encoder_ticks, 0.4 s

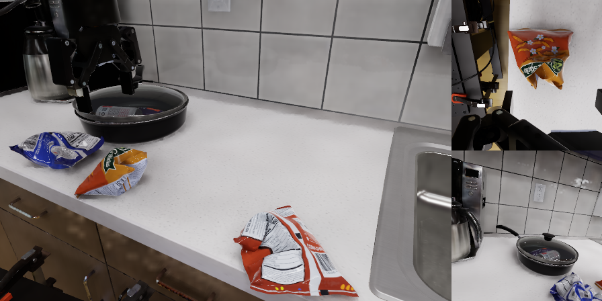R joints 16 -29 -16 -158 -11 129 101, 358 6 162, -1 0 -100, 100 -7 -1, 87. Camera -10 -328 323, 82 31 -47, 35 -94 -1
2234,1719,1868,251,1926,3519,3197,87

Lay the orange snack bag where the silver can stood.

done
